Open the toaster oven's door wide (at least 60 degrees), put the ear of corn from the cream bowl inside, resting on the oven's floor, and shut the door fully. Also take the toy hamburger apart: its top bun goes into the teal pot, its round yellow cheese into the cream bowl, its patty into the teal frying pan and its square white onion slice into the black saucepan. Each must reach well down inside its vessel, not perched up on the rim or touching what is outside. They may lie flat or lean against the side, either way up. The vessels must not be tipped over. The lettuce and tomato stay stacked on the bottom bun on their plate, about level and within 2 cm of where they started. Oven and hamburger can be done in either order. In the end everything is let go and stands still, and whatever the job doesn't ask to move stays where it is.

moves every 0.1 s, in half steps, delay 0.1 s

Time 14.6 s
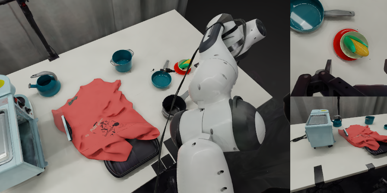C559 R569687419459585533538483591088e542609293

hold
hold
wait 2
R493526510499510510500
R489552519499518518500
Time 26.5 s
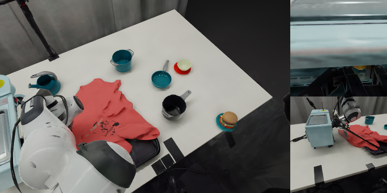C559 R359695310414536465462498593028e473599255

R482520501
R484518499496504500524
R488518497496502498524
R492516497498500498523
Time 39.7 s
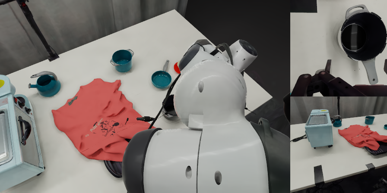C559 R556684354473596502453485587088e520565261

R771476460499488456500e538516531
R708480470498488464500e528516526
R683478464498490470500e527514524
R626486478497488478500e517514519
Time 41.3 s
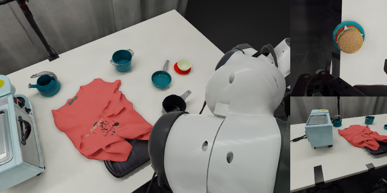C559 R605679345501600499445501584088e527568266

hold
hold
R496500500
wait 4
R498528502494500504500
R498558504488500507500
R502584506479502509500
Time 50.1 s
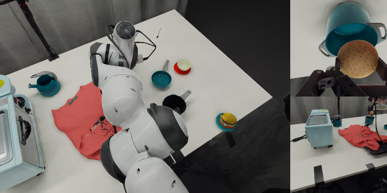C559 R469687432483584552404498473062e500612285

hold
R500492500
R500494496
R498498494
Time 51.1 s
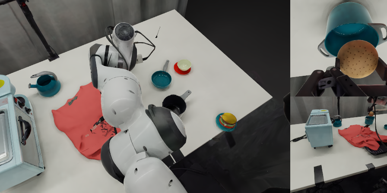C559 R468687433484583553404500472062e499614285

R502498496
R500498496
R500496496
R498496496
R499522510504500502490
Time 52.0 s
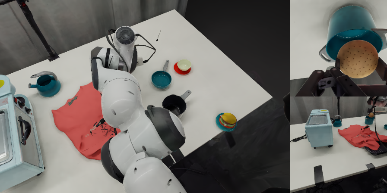C559 R470692433485583554404500473062e499616285

R490580537508496503490
R489576539508498505490
R490554533508498505490
R490530529508498505490
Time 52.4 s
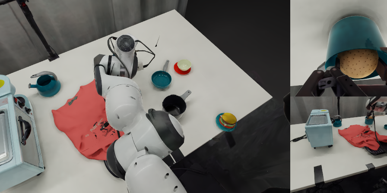C559 R470702434485583554404501472062e501625287

R488514525506498504490
R491504521506500504490
R493504518504500504514
R495508514504500504509
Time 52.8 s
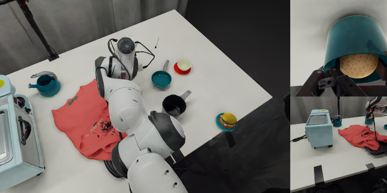C559 R469704436485582555404501472062e503630288

R493506514504498502509
R487494513
R481488509
R480488503
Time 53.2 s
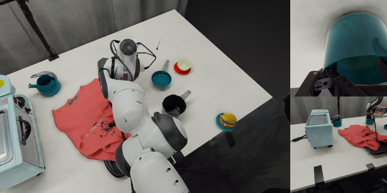C559 R471707438485582556404501473070e505634289

R482488501
R486488499
R492490499
R498490500
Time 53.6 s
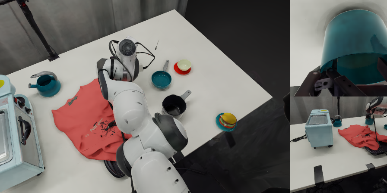C559 R468706438483581556404500471070e505635289

R503464492
R505436486
R508394476498500500511
R512364465498500500511
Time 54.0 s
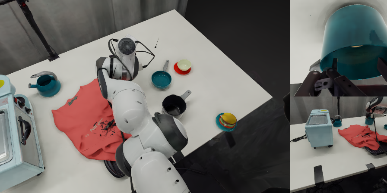C559 R468702438483580557404500471072e504632289

R512390463496500498508
R515432461494500498500
R519478461492500497500
R520504467494500496500
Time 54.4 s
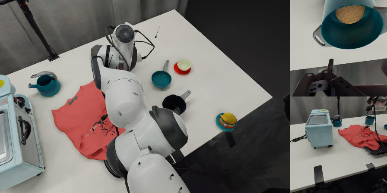C559 R467686438482580558404499472082e501619287

R520508473496500496500
R517502479
R517498483
R521508483
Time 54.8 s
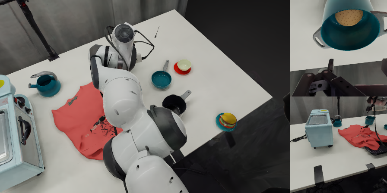C559 R466685436482580557404500470082e500616286

R525522486
R527532490494504498500
R520530495
R510518501
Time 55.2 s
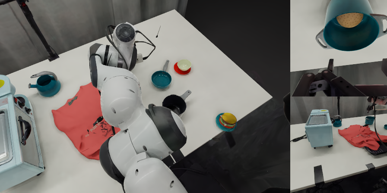C559 R469685434483581556404500471082e499612284

R500506504
R496500506
R494500506
R496500506
R496500506
R495500508
R498500506
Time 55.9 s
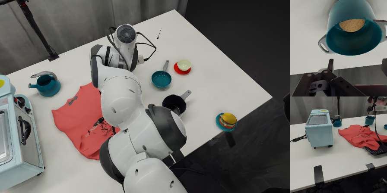C559 R470687433484582555404500472082e499612284

R498502506
R500504504
R502504504
R502504502
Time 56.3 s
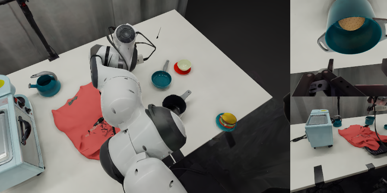C559 R469687434484581556404501471082e499613284

hold
hold
hold
hold
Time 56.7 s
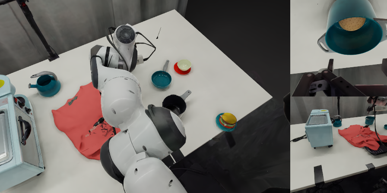C559 R469687434484581556404501472082e499614285

hold
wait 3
R524506498496504500500e504492500
R599518490486518497500e516478503
R708534472470538496500e532458504
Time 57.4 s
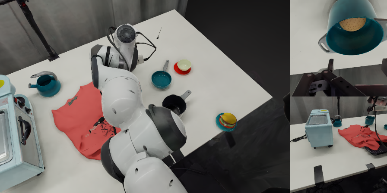C559 R471687434484582555404500473082e500613285

R831544435454564493500e550434503
R773530436462554496500e538436498
R822518383456570501500e547414491
R705502395468552504500e523424483
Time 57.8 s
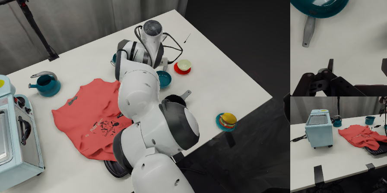C559 R512695430501591542400501499082e507610288

R774500332457574507500e533406478
R686494360469556508500e520420477
R758490290459580511500e538406472
R675488333471560512500e526422474
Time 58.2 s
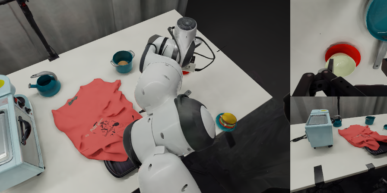C559 R552696413511597523405503531082e513603287

R718482264463582518500e540410469
R638484319475560514500e526426472
R658478264469578520500e536416464
R644474235468586524500e541412459
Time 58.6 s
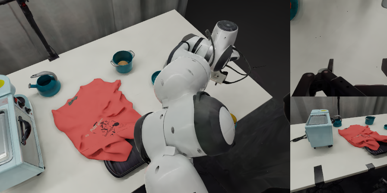C559 R585694387511599502422507563082e519595286

R596478288475566520500e530426464
R571478304481560521500e531428462
R527484355487546517500e520438465
R500490402491530511500e508452470
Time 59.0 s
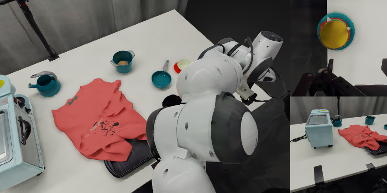C559 R605692356500599487448511585082e525589284

R486492443495516508500
R478494468498506506500
R477494478
R479494481
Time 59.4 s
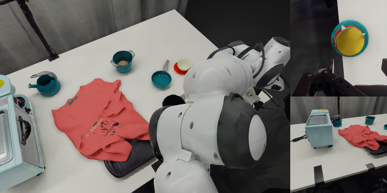C559 R607691349496599484456512589082e526586282

R481494481
R483494485
R487494491
R492496497
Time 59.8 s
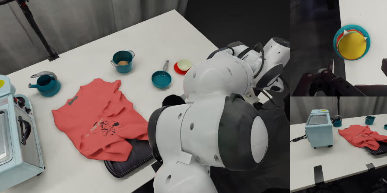C559 R605691347495598483456513589082e526585281

hold
R502502502
R506504504
R508506505
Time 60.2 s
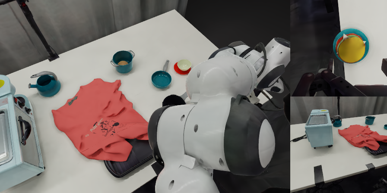C559 R603690346493598484456512589082e526582280

R508504505
R508504503
R506502500
R506502500
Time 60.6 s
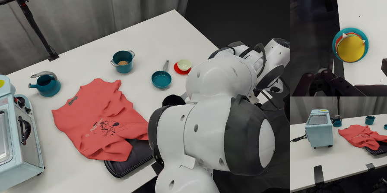C559 R604690347494599484456511589082e526583280

R506502500
R506502500
R502532496
R501556492502500498500
R499572490
R497574492
R496564496
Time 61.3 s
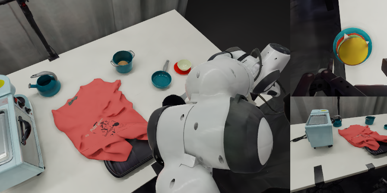C559 R604696345495599484457512589082e526584281

R500552500
R502540502
R502532502506498502500
R502524502506498504500
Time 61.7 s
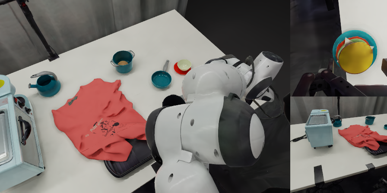C559 R603704344496599483458513590082e525587282

R500524502506498504500
R500524504504496504500
R502526504504496502500
R502526504504496502500
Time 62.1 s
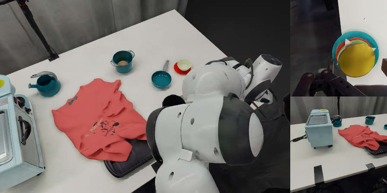C559 R603706343495599484458513590082e525587283

R502520504504496502500
R502516504504496502500
R504510504506496502500
R502508506506496502500
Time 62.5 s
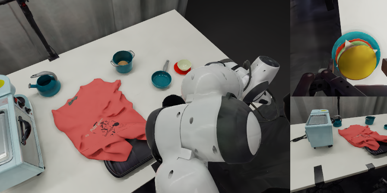C559 R603708343496599483458513590082e525588283

R502508504506498504500
R502508504504498504500
R502506502
R504504500
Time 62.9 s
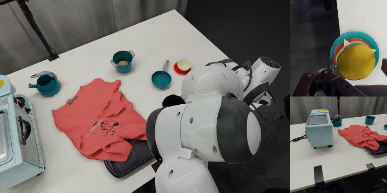C559 R603708344495599485457511590082e525589284

hold
hold
hold
hold
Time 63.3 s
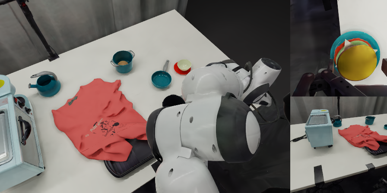C559 R603709344494599486457510590082e526589284

R500496502
R500496502
hold
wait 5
R498500498500500500471
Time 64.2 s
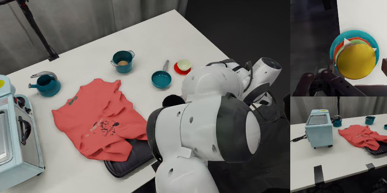C559 R603709344494599486457510590082e526589284

R498500500500500500471
R498500500500500500475
R498500500500500500485
R498500500500500500489
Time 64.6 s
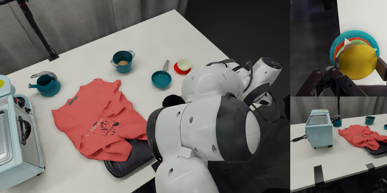C559 R603709344494599486457510589064e526589284

R500500500500500500489
R500500500500500500489
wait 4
R500474502
R500448502
R500402502
R496366498
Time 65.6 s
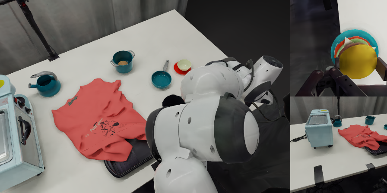C559 R604706344495599485457511589064e525588283

R492386495
R488422493
R489464489
R491488485
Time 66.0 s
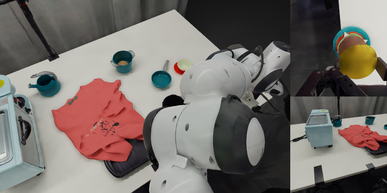C559 R604691346495599487456510589064e523584280

R493498486
R493498489
R490496495
R492494501
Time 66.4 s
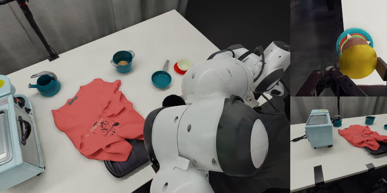C559 R604691344495599484456512589064e524582279

R496496504
R502498504
R506502502
R508504503
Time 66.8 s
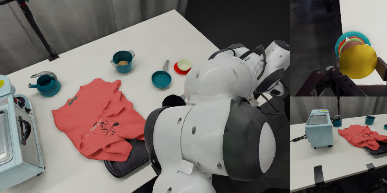C559 R602690344493599485457510589064e524580278

R508504503
R506504502
R504502502
hold
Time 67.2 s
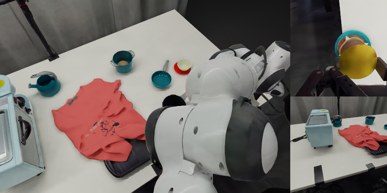C559 R603690344494599486457510590064e525580278

hold
R503500514500494496490e496508506
R503498552505482492490e495518514
R495494608509462485490e492536526
R483492669513440479490e492558538
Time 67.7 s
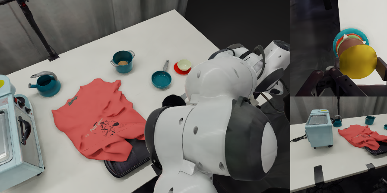C559 R603690345495599487456510589064e524580278

R466496720516420473490e491582551
R441506755518406469490e492604564
R412518769518396467490e493624570
R437528692510424475490e498604556
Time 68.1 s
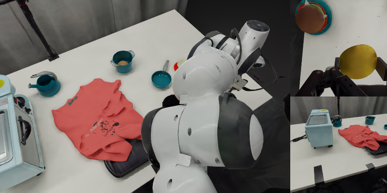C559 R594685379509600502426505567064e523586282

R418536685510422475490e502610554
R400538684514418475490e509614551
R373534692518412477490e513618547
R360534675517416479490e513616543
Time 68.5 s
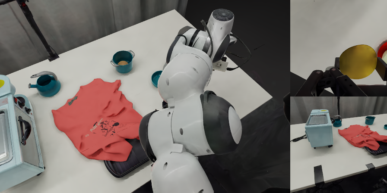C559 R578685408517597518407510535064e522598288

R375536640513430481490e514608537
R414540597507448484490e516590529
R456540555501466488490e517568521
R486540527499480492490
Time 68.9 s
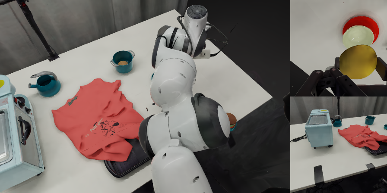C559 R559685427516593532401515506064e522607291

R499538512496486494490
R500538504494488496490
R494540502494490496490
R490540499494490496490
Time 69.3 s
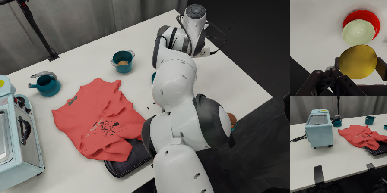C559 R560685430516593534401516503064e524610292

R490538499494492498490
R492528499496494498490
R496514500
hold
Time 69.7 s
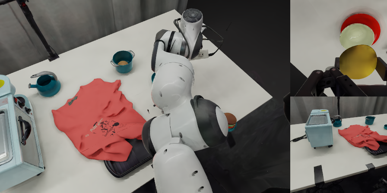C559 R558690430517593533402518499064e524613293

R502492498
R502490498
R500494496
R498496494
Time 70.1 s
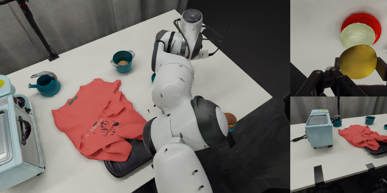C559 R559690431517593533402518498064e524614293

R498496494
R498496494
R498496494
R496498496
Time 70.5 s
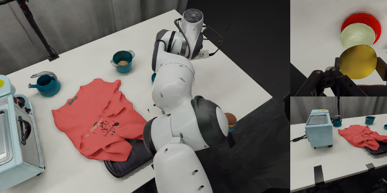C559 R559690430516593533402518499064e524614293

R496498496
R496498496
R498498496
R500500496
R500502496
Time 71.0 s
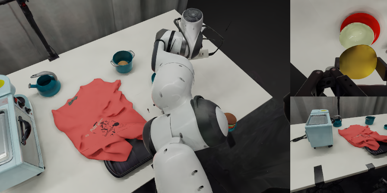C559 R558690430516593533402518498064e524613293

R502502496
R500502496
hold
hold
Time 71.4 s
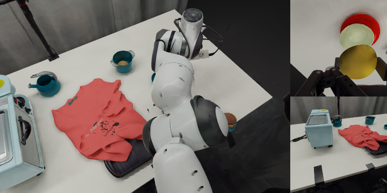C559 R559690430516593532402518498064e524613293

hold
hold
hold
hold
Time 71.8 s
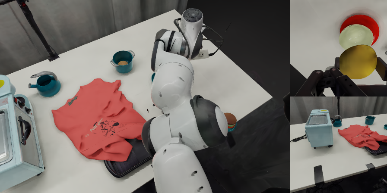C559 R558690430516593532402517499064e524613293

R501530508502498504490
R499558512501496508490
R499560514501496508490
R503578518502496504490
R506586526
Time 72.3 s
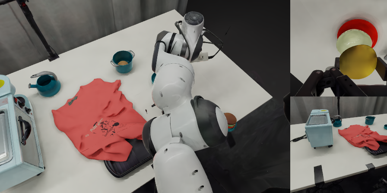C559 R558695428513594531401515498064e524615293

R504584532506498500490
R504578536508498501490
R504556534508498503490
R502534532508500503490
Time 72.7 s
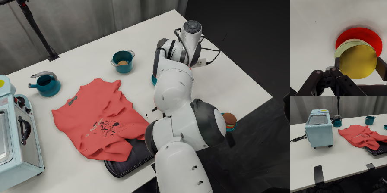C559 R559705429513595530401515497064e526620294

R500516528508500503490
R498508526508502503490
R498508524506502502514
R499510522506502502512
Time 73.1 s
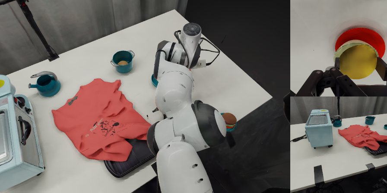C559 R559707430513594531401515496064e528623295

R499510522506502502512
R495502520
R489494519
R487488513
